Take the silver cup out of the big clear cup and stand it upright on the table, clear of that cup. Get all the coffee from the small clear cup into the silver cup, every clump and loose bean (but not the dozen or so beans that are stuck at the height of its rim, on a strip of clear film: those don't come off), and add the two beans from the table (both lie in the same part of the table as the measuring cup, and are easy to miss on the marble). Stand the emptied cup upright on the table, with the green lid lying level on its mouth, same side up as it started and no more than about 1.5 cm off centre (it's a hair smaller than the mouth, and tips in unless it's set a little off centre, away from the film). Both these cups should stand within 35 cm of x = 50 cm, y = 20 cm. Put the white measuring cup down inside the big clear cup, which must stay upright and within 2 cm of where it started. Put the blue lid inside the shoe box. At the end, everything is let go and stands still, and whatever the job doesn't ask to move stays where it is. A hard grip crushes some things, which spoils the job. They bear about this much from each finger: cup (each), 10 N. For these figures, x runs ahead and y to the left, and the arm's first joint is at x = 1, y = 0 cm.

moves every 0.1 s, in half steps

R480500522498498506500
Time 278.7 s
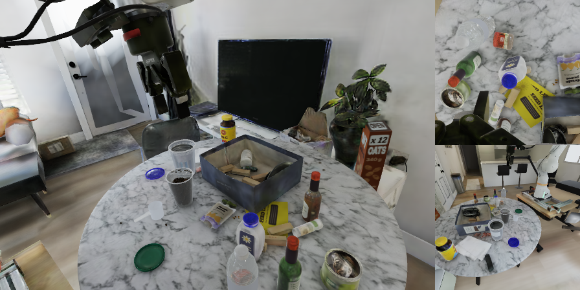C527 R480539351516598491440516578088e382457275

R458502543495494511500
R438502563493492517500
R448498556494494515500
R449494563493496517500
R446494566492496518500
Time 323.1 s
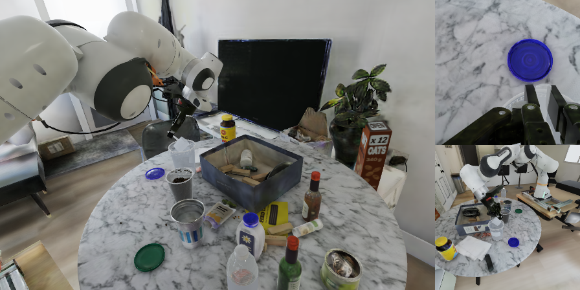C527 R446599462441581496496502600015e446516354

R509580510
R509580510
R506574511
R507570514
R507562514
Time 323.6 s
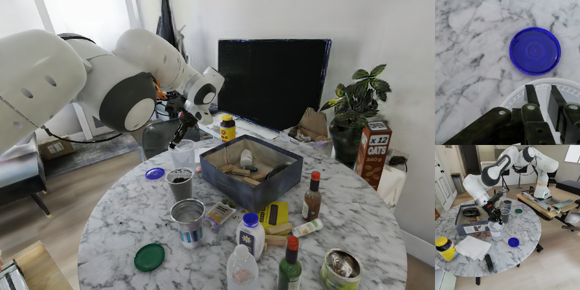C527 R446611461440580496496502600015e447521355

R506554516505496498500
R508548517505498498500
R509542519505498498500
R511534520505498498500
R511534520506498496500
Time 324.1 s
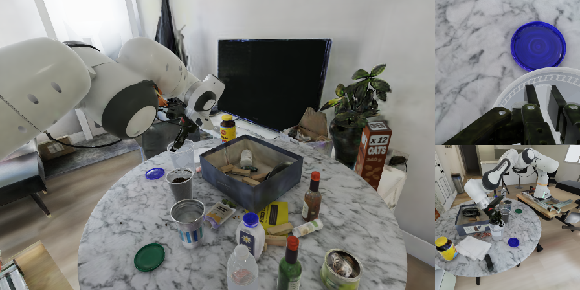C527 R446616461440580496496502600015e447524356

R509534519506498496500
R510536517506498496500
R508538517503496497500
R508534517503496497500e482540516
R508528517503496497500
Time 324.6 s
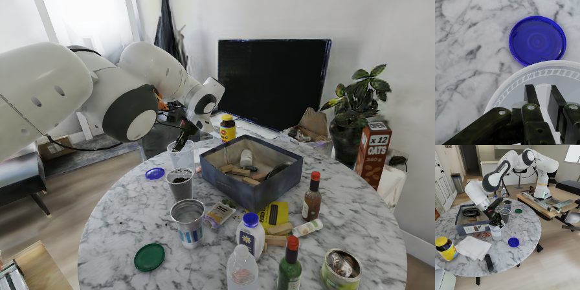C527 R446619462441580496496502600015e447526356

R507522514
R507516514
R506514511
R506514511
R506512511
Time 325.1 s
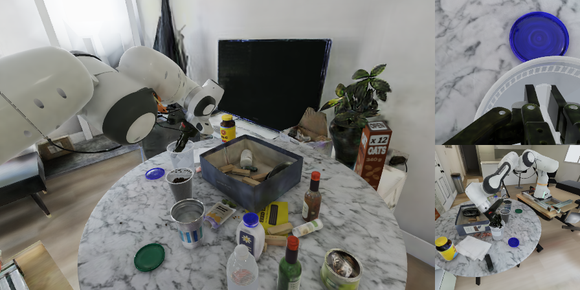C527 R446622462441581495495502600015e446528357

R510502513
R512494512e497506501
R513492510
R512492507
R508492506
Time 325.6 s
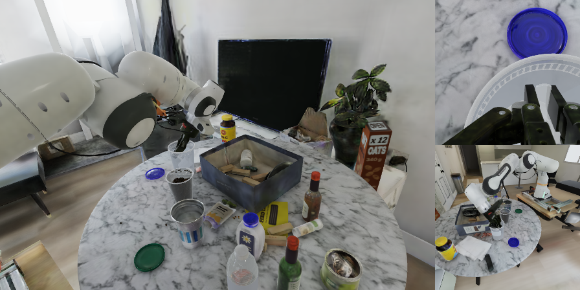C527 R447622463442581496494501600015e444531359

R505492504
R501492503
R497494501
R498496499
R498496499
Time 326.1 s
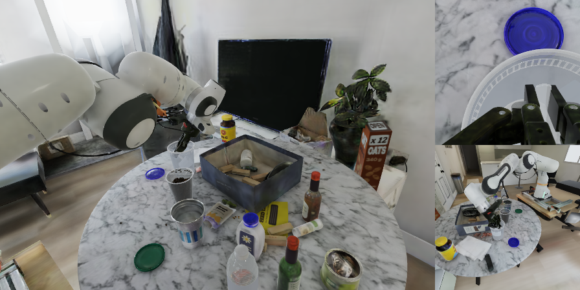C527 R447622463441581497495500600015e444531358

R498496499
R498496499
R498496499
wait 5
R499496497500500500507
R499498497500500500507
R499498497500500500506
hold
R497502497
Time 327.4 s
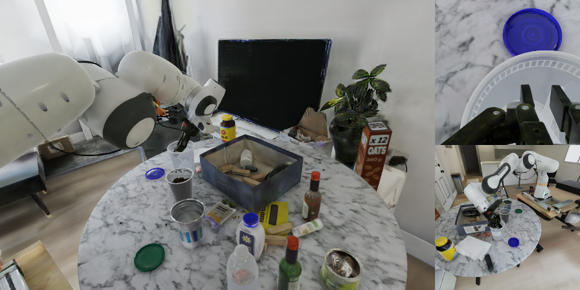C527 R447621464441581497495500600022e444531359

R498502495
R499502497
hold
hold
hold
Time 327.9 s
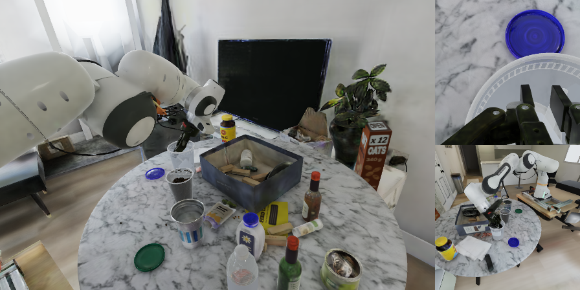C527 R447621463441581496494501600022e444530358

hold
hold
hold
hold
hold
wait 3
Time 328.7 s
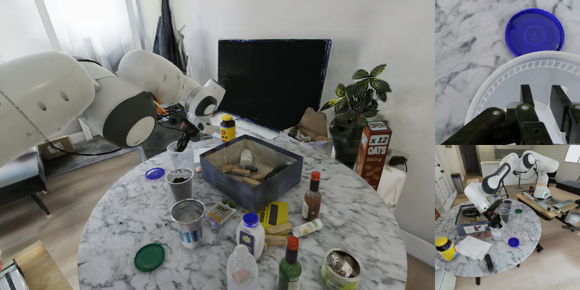C527 R447621463441581497495500600022e445530358

hold
R499472502
R500444500
R500418500
R500402496
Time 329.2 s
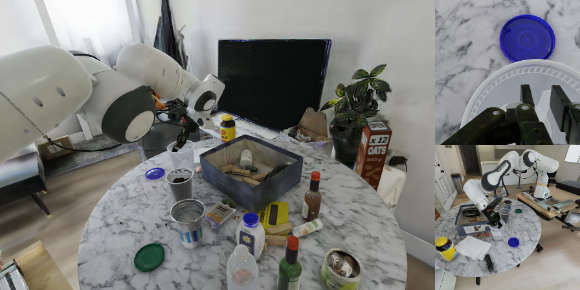C527 R447615465442581499495498600022e445526358

R498396488
R496396483493502501500
R467432486494494493506
R440466494498484484506
R425496496500480480500
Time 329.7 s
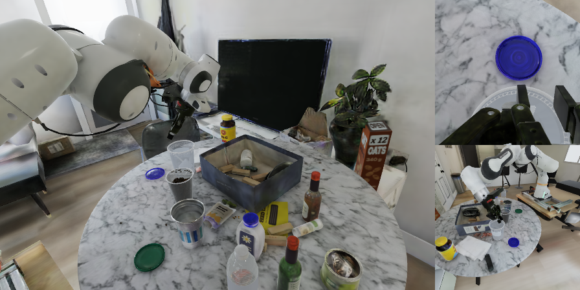C527 R443600466444583498491496600028e444516356

R420522505502476470500
R423538508504472465500
R443536506505476467500
R457550503506474466500
R471564501507472464500
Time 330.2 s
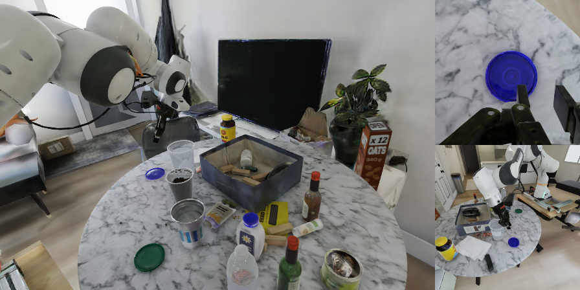C527 R427606469457590495477494597028e436510359

R483562499506476466500
R482572501508474466500
R483576504509472465500
R487572505508472466500
R483576508508472466500
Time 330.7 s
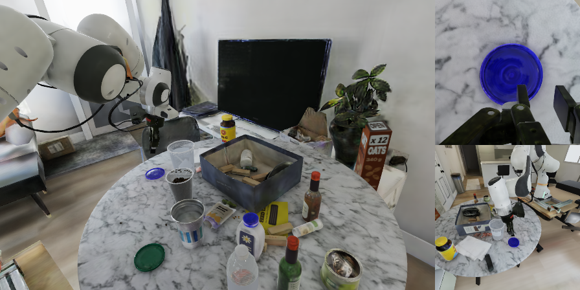C527 R421619470474596494462495592028e431510361

R482576512510472467500
R484576513509472469500
R490558513506478476500
R494552515507482479500
R499546517506484481500
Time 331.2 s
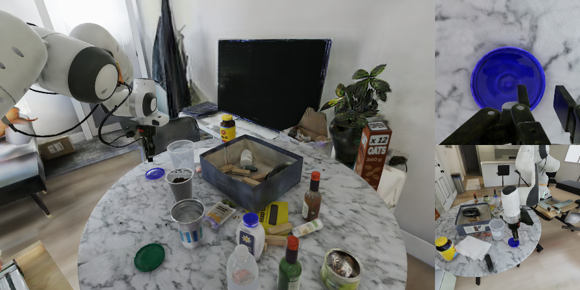C527 R416629470488599496450497587028e425512364

R499544517506486481500
R497542516505488483500e469522517
R497538516504488485500
R497534516504490485500
R497530516504490486500
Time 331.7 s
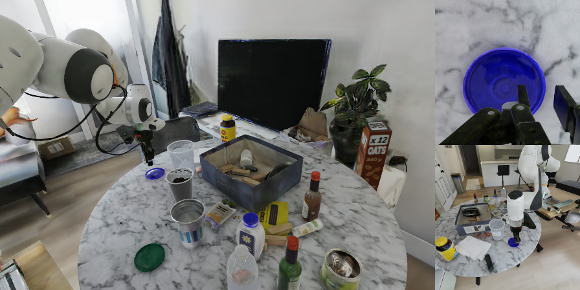C527 R415635471494600498446499584028e421513366

R500528515504490486500
R500530515504490486500
R503526514505492489500
R503522514504494491500
R503518512503496493500
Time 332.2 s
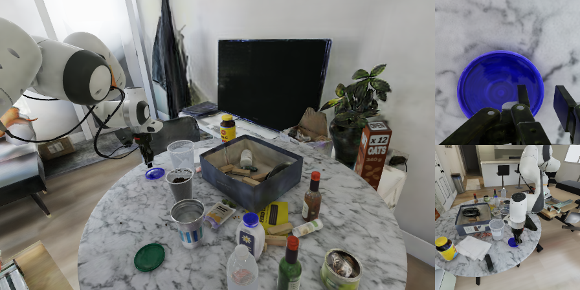C527 R414637471497600499443499582028e420514366

R505514513501496492500
R505512513501496492500
R505512513501496492500
R503512512502498494500
R503510514
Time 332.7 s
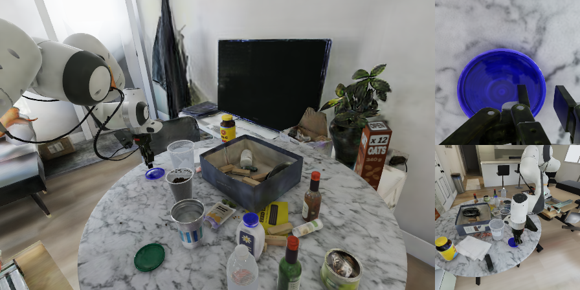C527 R414638471499600499441500581028e419515367

R503506512
R502502510
R501500507
hold
hold
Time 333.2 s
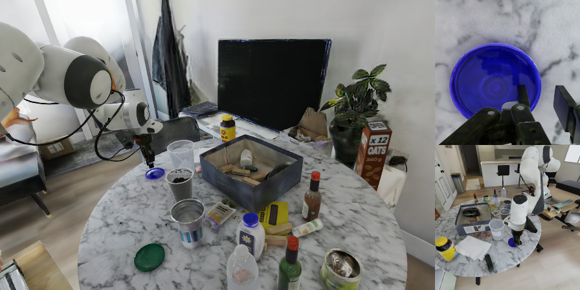C527 R414639473500600500442500581028e419517367

hold
R500498496
R500498496
R500498496
R500498496
R500498496
R500498496
R501508498
R502516501
R501522503
R502524505
R502526510
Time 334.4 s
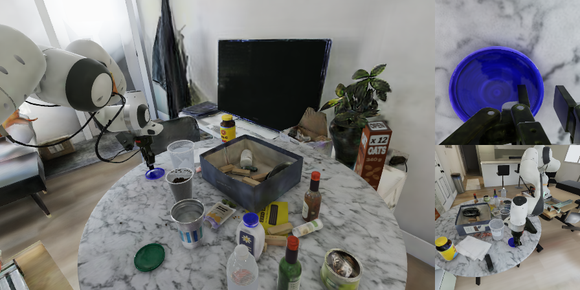C527 R414641473500600500442500581028e419518368

R504524511
R502518510
R502516510
R503514508
R503510508
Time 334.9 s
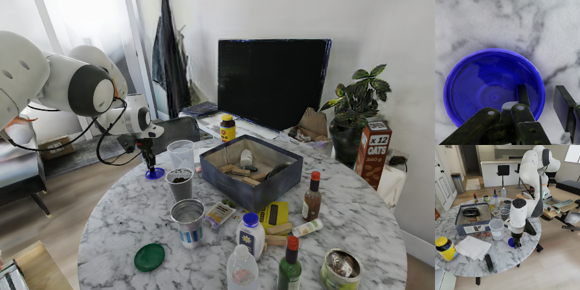C527 R414644473499600499442500582028e419521368

R503508508
R503504508
R501504507
R502504505
R502504505
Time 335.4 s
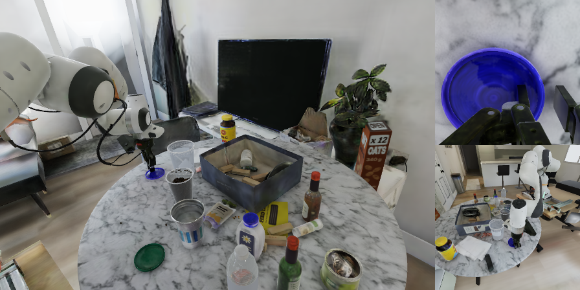C527 R414644474500600500442500582028e418522368

R503504503
R501504503
hold
hold
R501504498
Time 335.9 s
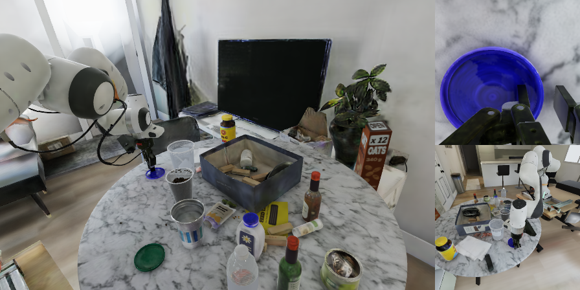C527 R415644475500600500442500582028e418522369

R502504496
R501502498
R502502496
R502502496
R501502498
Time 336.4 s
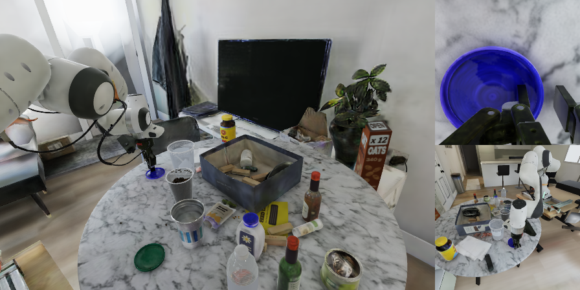C527 R415644475500600500442500581028e418523369

R501502498498500499472
R501502498498500499472
R499504497500500500476
R496504500500500500485
R496504498500500500495
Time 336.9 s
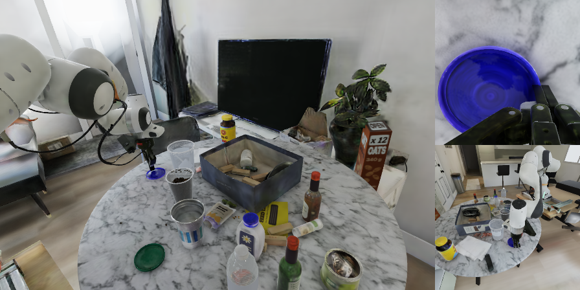C527 R415644474500600499442501581003e418522369

R496504498
R496504498
R496504498
R496502498
R496502498
R496502498
R496502498
R498502499
R498502499
R498502499
R498502499
R498502499
R498502499
R498502499
R498502499
R498502499
R498502499
R498502499
R498502499
R498502499
R498492499
R498482499
R498474499
R498464499
R498418499
R499374497
R502332496500498500497
R500352489
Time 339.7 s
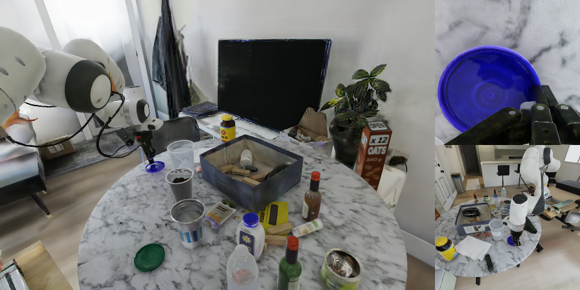C527 R415634477502600501441500581003e418518368

R499346478
R499346471
R498334469496498505497
R514326462497498507497
R512362462497498507497
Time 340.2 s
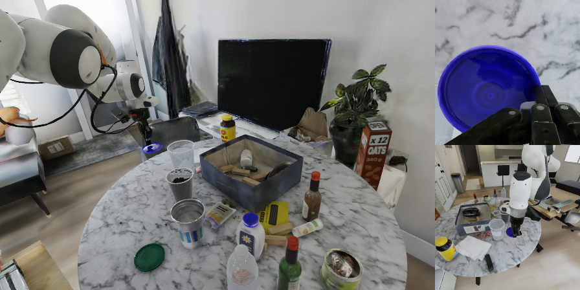C527 R417611478503600501440501580003e418505363

R524366454498498506497
R541400446496498505497
R557420438496498505497
R568436433498498506497
R573456431497498507497
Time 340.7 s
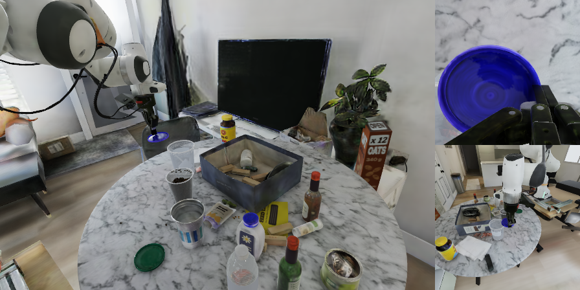C527 R428599473503600500440502580003e422496358

R575468432498498506497
R572478435499498506497
R570482439502498505497
R570482443504498506497
R569482445504498506497
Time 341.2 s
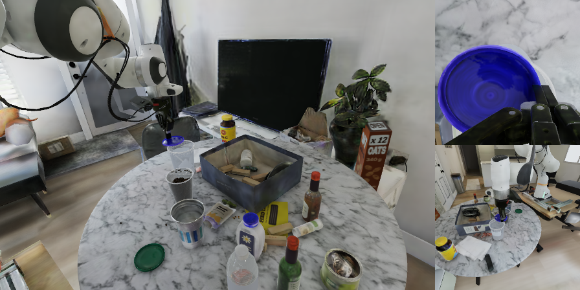C527 R445601464502600497439503579003e429493354

R571482446505498504497
R573482447505498504497
R573482447505498504497
R575482447505498504497e514460462
R577482448506498502497e514462462
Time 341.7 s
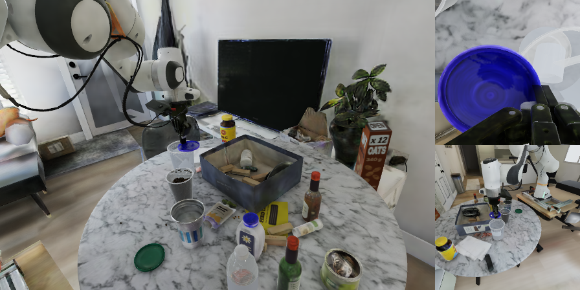C527 R462604457501600497438503579003e435492350

R576482450506498502497
R574482449506498502497
R576482450506498502497
R578482451506498502497
R577484453506500502497
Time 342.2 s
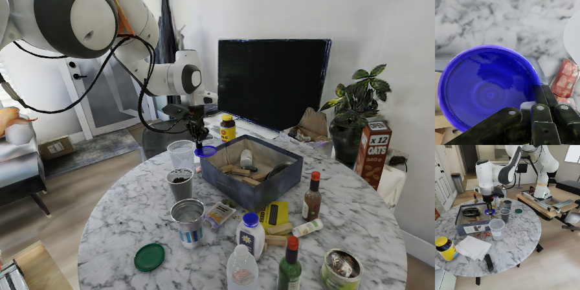C527 R478606449502600497437504578003e440492347

R576486454507500503497
R576490459507500503497
R576492461507498503497
R577496463507498503497
R574496469507498503497
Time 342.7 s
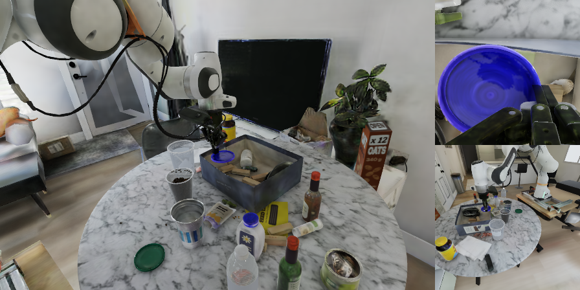C527 R494608440502600497436504577003e445493343

R554492480507500503497
R549490488507500503497
R541486496507500503497
R538486499507500503497
R535484500507500503497
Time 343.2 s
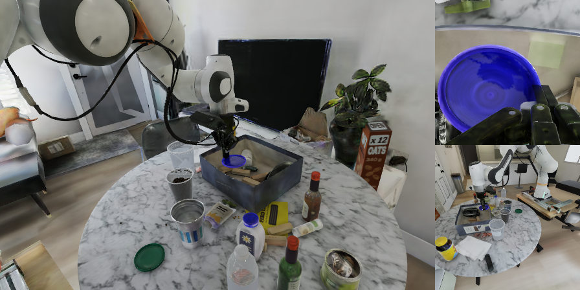C527 R503611435502600496436504576003e448494342

R530484500507502503497
R526484500507502503497
R523482501507502503497
R523482503507500503497
R523480503507500503497
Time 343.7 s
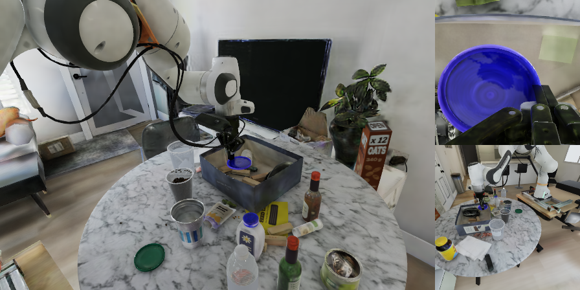C527 R508612433502600497436504576003e450496341

R521480502507500503497
R515480504507502505497
R510478507507502505497
R505478509505502504497
R503478508506500502497
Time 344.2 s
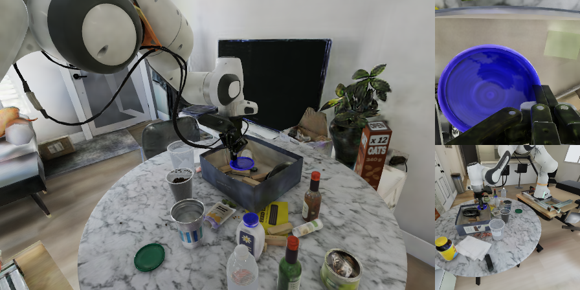C527 R510612433502600497436503577003e451497341

R501476507505500504497
R501476507505500504497
R500478504
R500482500
R498488495
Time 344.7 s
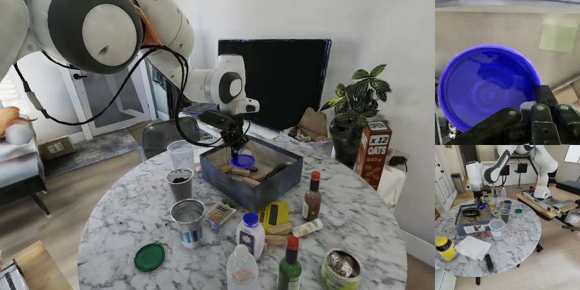C527 R511610435501600500436500577003e451497341

R494492493
R492492494
R493494495
R493496495
R495498496
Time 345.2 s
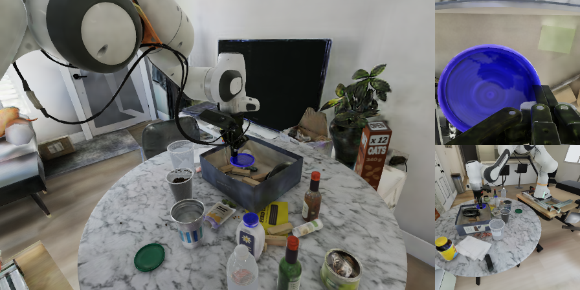C527 R510609435500600500436500576003e451496341

R498502495
R498502495
R498502495
R497502497
hold
hold
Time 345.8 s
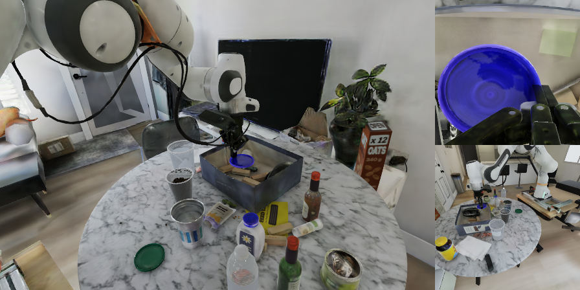C527 R510609434499600499436500576003e451496340

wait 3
R503500503
R503500503
R503500503
R503500503
R501530503
R500560500
R500560500
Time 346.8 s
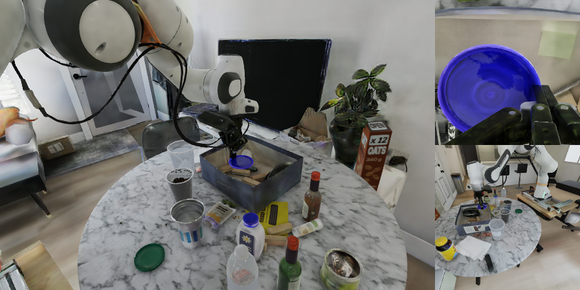C527 R509611433499600499435500576003e451496340

R502582501
R506594501
R510590502
R510596502
R512592503499502493497
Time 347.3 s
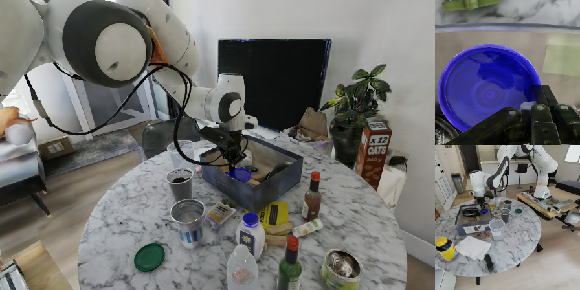C527 R507625432497600501436498577003e454502342

R513586506499500493497
R513574506497500492497
R513562506497500492497
R516552509497500492497
R515548506497500492497
